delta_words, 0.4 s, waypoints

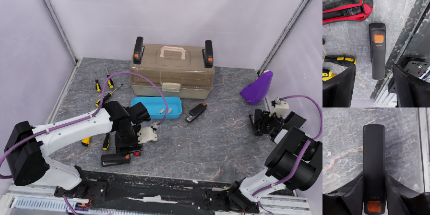R 485 793 444, 4 56 83, 99 6 -9, 29. L -139 736 290, 10 99 -3, 16 -5 -99, 53. Camera 854, 1 83 55, 100 -1 0

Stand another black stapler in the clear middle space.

R right 19 up 4 away 26 tipaway 7 ccw 1 tipright 4 close 29 L left 16 down 13 near 8 tipaway 1 tipleft 5 open 1
